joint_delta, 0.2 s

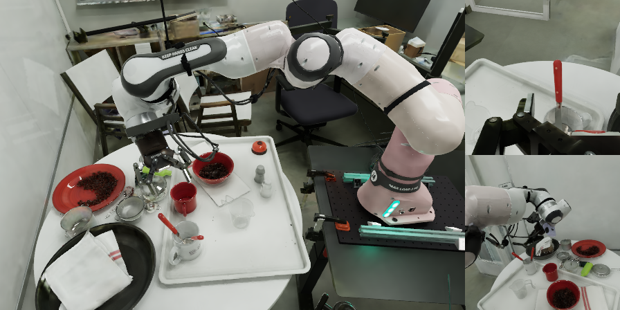R joints -25 65 40 -57 11 80 59, 630 137 257, -52 66 -55, 79 61 -1, 83. Camera 444 570 778, 6 -74 -67, -100 -8 0

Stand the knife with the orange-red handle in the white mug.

done
